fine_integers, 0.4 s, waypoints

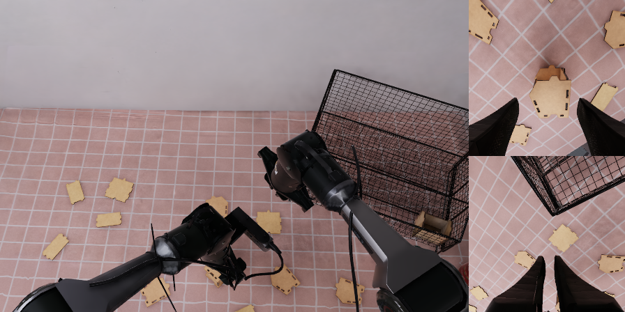R 363 -87 153, 15 9 -98, -77 -62 -17, 12. L 230 38 86, 1 -1 -100, -71 -70 0, 67. Camera 18 8 939, 47 0 -88, 0 -100 1
36278,-8731,15339,-26961,12996,-1459,1162,23031,3835,8561,28945,-12064,232,6703

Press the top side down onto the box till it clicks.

36254,-8719,15330,-26954,13007,-1451,1123,22643,4160,8272,28994,-11968,179,2613
